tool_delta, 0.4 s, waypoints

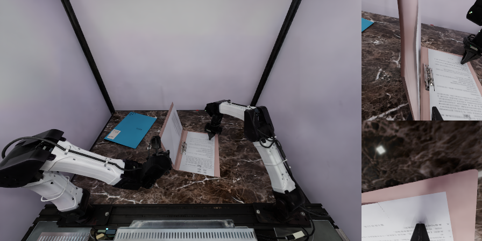R 190 660 589, -13 99 -10, 88 7 -46, 0. L -73 529 381, 26 36 89, 94 -29 -16, 15. Camera 675, 0 65 76, 100 1 0

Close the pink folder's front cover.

R508515525493500502500 L499498501502501503499
